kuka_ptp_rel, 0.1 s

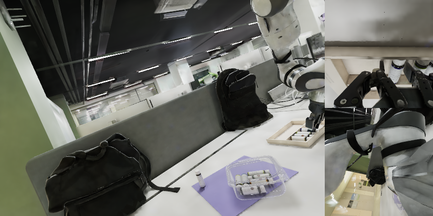R joints -6 43 -27 -126 112 153 -126, 430 -327 19, 42 -5 -91, 11 99 0, 40. Camera 48 597 431, 89 -46 -5, -44 -81 -37

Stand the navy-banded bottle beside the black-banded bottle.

PTP_REL {A1 -0.03, A2 -0.04, A3 0.04, A4 0.06, A5 -0.12, A6 0.06, A7 0.08}
GRIP(40.4)
